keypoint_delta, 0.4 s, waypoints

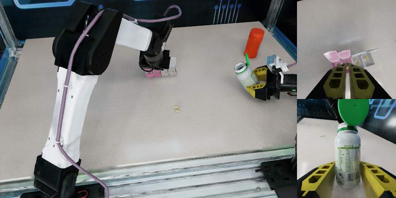R 337 568 655, -90 26 35, 31 -17 93, 49. L 27 570 754, 11 78 61, 98 0 -17, 6. Camera 620, 0 70 71, 100 1 0

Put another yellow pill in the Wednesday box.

R500500500504497514495502487 L499508498515500497485500502
